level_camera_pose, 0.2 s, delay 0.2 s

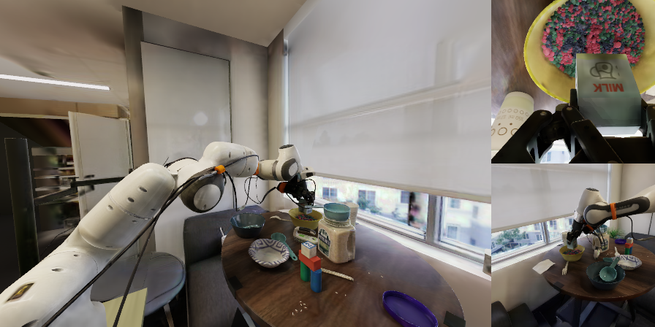R 315 283 810, 37 89 26, -57 0 82, 51. Camera 403, 0 7 100, 100 2 0
R579571452537589526443500582051

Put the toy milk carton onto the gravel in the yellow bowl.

R578573452537589526443500582010
